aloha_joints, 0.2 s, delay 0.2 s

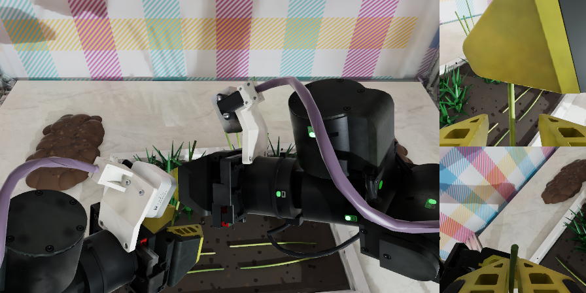R joints 53 69 53 -3 -16 33, 212 40 272, 35 88 -32, 66 -47 -58, 4. L joints -63 50 36 -9 -17 -14, 187 43 219, 65 -65 -40, -67 -73 12, 39. Camera -30 -1 585, 68 -1 -73, -1 -100 0
[-1.106, 0.874, 0.623, -0.165, -0.295, -0.246, 0.42, 0.918, 1.206, 0.922, -0.047, -0.273, 0.575, 0.04]

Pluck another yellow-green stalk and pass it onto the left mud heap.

[-1.100, 0.869, 0.618, -0.165, -0.288, -0.235, 0.42, 0.918, 1.206, 0.922, -0.047, -0.273, 0.575, 0.00]
